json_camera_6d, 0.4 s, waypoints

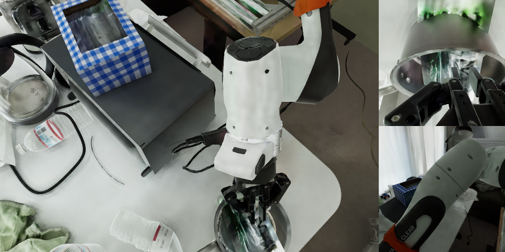R 138 184 499, 15 87 47, 97 -22 10, 20. Camera 610, -2 -45 -89
{"arm": {"position": [0.138, 0.184, 0.499], "rotation": [-0.193, -0.443, 0.876, 0.969, -0.224, 0.100], "gripper": 0.020}}

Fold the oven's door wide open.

{"arm": {"position": [0.135, 0.119, 0.463], "rotation": [-0.193, -0.452, 0.871, 0.969, -0.230, 0.096], "gripper": 0.021}}
